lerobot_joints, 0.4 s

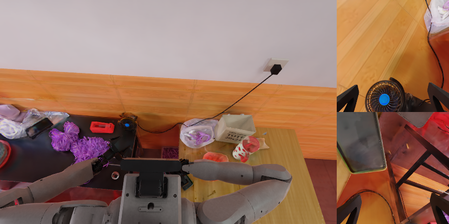R joints -50 -63 92 141 64 32 58, 262 -86 90, 12 29 -95, -52 84 19, 90. L joints -8 81 -41 -123 -3 -17 -28, 412 214 163, 72 -70 -2, -45 -45 -77, 89. Camera 27 -42 1232, 49 -1 -87, 1 -100 2
{"right_j1.pos": -50.0, "right_j2.pos": -63.0, "right_j3.pos": 91.9, "right_j4.pos": 141.1, "right_j5.pos": 64.5, "right_j6.pos": 32.4, "right_j7.pos": 58.3, "right_grip.pos": 99, "left_j1.pos": -8.1, "left_j2.pos": 81.0, "left_j3.pos": -41.1, "left_j4.pos": -122.8, "left_j5.pos": -3.4, "left_j6.pos": -16.8, "left_j7.pos": -27.9, "left_grip.pos": 99}

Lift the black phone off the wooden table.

{"right_j1.pos": -46.9, "right_j2.pos": -66.7, "right_j3.pos": 92.1, "right_j4.pos": 142.6, "right_j5.pos": 70.3, "right_j6.pos": 37.8, "right_j7.pos": 61.5, "right_grip.pos": 100, "left_j1.pos": -6.9, "left_j2.pos": 75.9, "left_j3.pos": -42.2, "left_j4.pos": -121.0, "left_j5.pos": -16.2, "left_j6.pos": -19.7, "left_j7.pos": -27.8, "left_grip.pos": 100}
